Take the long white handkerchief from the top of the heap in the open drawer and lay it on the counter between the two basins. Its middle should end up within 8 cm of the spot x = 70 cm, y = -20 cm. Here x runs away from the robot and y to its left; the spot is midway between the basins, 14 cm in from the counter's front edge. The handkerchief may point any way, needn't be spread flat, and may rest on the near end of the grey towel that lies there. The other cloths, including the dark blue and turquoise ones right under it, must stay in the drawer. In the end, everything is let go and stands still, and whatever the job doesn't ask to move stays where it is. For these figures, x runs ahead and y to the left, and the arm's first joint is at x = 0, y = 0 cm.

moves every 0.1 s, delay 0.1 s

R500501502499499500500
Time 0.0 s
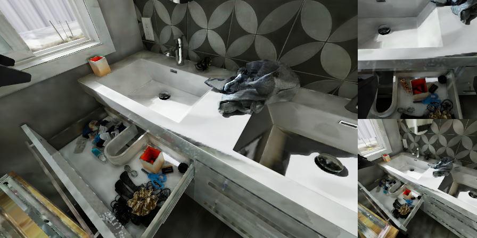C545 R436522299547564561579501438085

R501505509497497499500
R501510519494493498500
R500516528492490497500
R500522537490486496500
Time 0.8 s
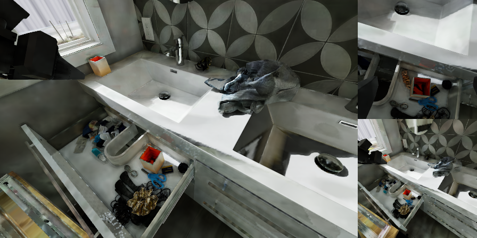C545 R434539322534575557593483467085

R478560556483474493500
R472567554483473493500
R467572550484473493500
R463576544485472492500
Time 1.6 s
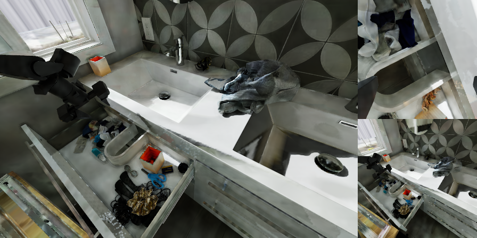C545 R408597357513592536581469550085

R462565507490478495500
R467558502492481496500
R474546500494484496500
R481534499495489497500
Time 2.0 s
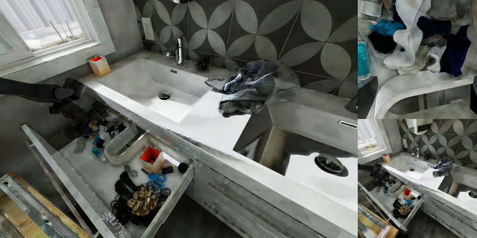C545 R393623359509596526561474575085

R489519499497494499500
R496507500
hold
hold
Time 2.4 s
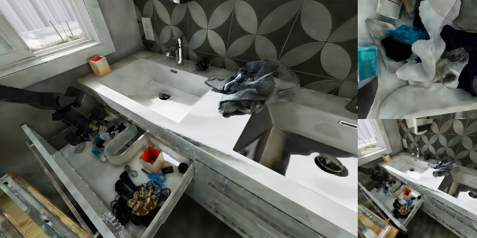C545 R389630358509597523555476580085

hold
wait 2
R502504503500500500460
R504509506500500500460
R504510506500500499472
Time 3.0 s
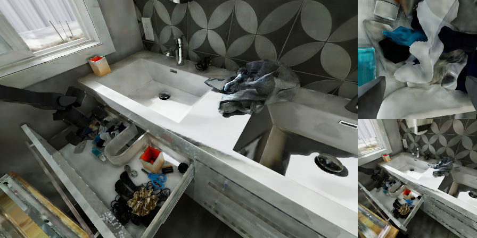C545 R390631359509597524554475580061

R504511505500500500493
R504511506500500500508
R503511505
R503512504
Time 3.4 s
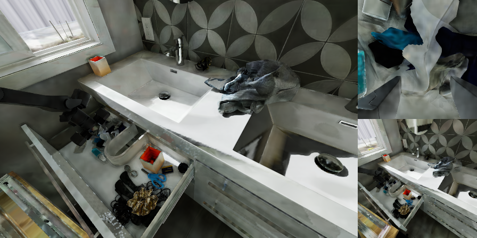C545 R391635362509597524554475580043

R502513503
R501512502
R501510503
R501510504
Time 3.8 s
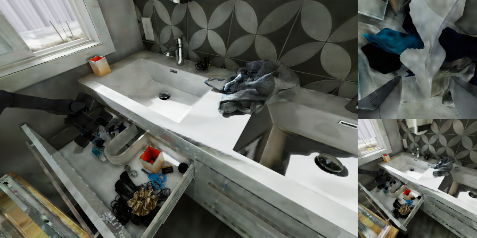C545 R392640363509597523554476580042

R501510504
R501508502
R500505501
R500504501
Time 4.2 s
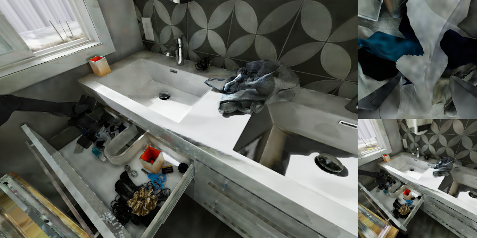C545 R392644364509597524554475580042

R500502501500500500460
R500501500500500500460
R500500500500500500472
R500500500500500500489
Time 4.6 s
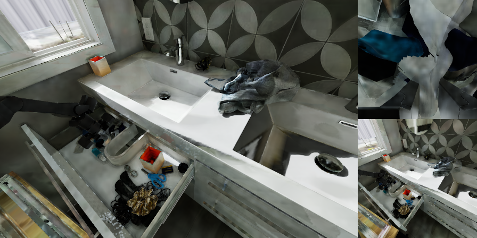C545 R392644364509597524554475580011

R500500500500500500490
R500500500500500500490
hold
R499494498
R498489496
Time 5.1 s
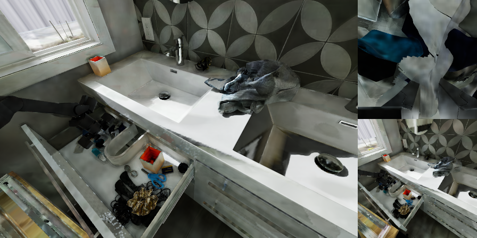C545 R392644364509597524554475580010

R498487494
R498486495
R499487494
R498490495
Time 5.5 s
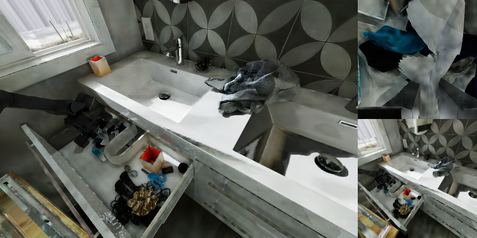C545 R391639362509597524554476581010

R499495498
hold
hold
hold
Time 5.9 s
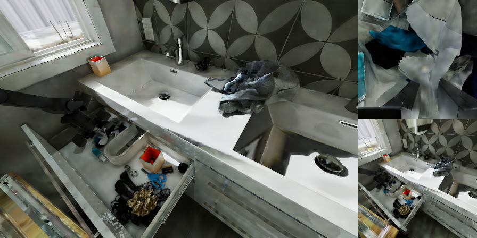C545 R391637362509597524554475581010

hold
R502494500
R503480501501503501490
R506461501503506502490
R507442500505509503490
R509430495506511504490
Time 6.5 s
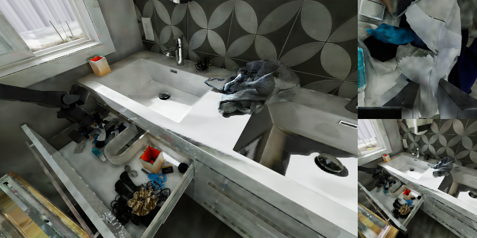C545 R393626362509596526559474577010

R510422489506512505490
R510420483507513505490
R509422477507513505490
R508429473506512506490
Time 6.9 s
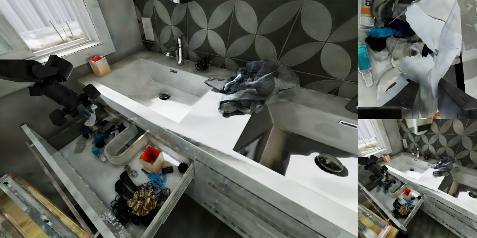C545 R397595358508594533572471563010

R506438470505511505490
R504450472505509504490
R502463477504507503490
R502479486502504502490
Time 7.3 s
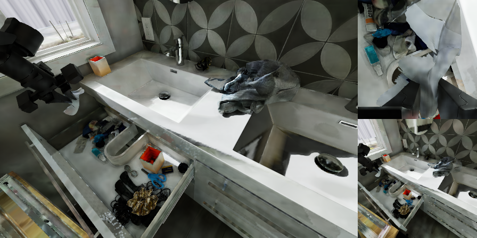C545 R399571347508591540582471549010

R501492494
R500499498
hold
hold
